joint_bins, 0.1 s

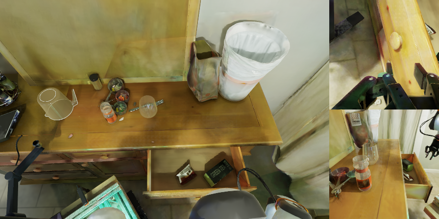R joints -28 32 -2 -126 34 122 -17, 389 -110 -91, -17 65 -74, 69 62 37, 37. Camera 167 -7 820, 30 43 -85, 81 -58 -1

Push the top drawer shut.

126 143 129 141 134 124 133 112
